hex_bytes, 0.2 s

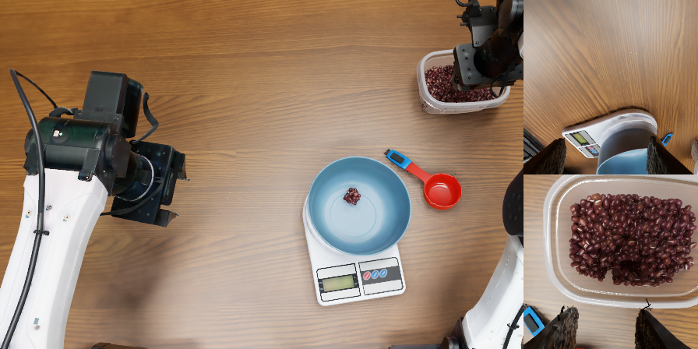R 341 778 434, -1 99 16, 99 -1 13, 32. L -133 703 212, 29 95 9, 21 -15 97, 48. Camera 912, -1 95 33, 100 1 0

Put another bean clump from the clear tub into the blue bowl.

84386E81F7F9811835A42800800800800800800758
